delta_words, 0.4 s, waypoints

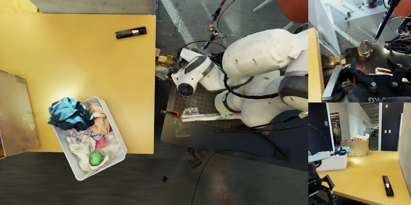R 215 985 309, 26 76 60, 93 -3 -36, 88. Camera 1122, 0 100 7, 100 0 0

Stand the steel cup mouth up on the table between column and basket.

R right 11 down 58 away 49 tipaway 4 cw 1
